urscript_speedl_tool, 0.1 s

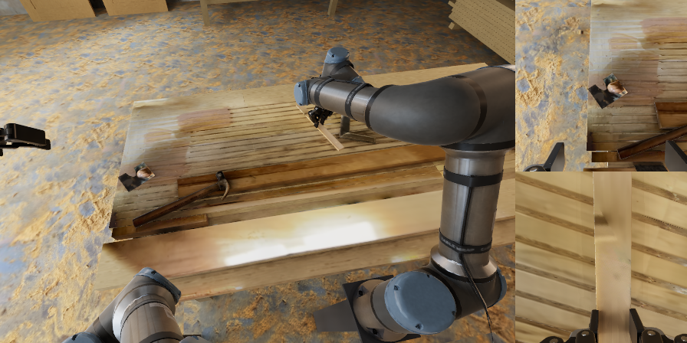R 265 752 764, 1 100 -1, 88 0 47, 29. L -470 368 309, -8 87 49, 99 -1 16, 88. Camera 803, -1 83 56, 100 1 0

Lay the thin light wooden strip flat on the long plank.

speedl(in_tool([0.000, 0.000, 0.000, 0.00, 0.00, 0.00]), a=5) # right
rq_move(254) # right
speedl(in_tool([0.000, 0.000, 0.000, 0.00, 0.00, 0.00]), a=5) # left
rq_move(0) # left
